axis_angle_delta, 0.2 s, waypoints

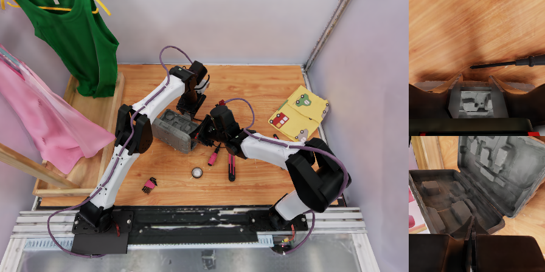R 291 6 103, 51 65 -57, -11 -60 -79, 0. L 432 16 32, 19 -10 -98, -50 -87 0, 39. Camera -101 -30 844, 47 -2 -88, -1 -100 2

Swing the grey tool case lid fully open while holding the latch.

right position: -3.5 2.9 0.7; rotation: -0.64 0.24 0.72 4.5
left position: 0.0 0.1 0.5; rotation: 0.17 0.10 0.98 0.3; gripper: 2.8
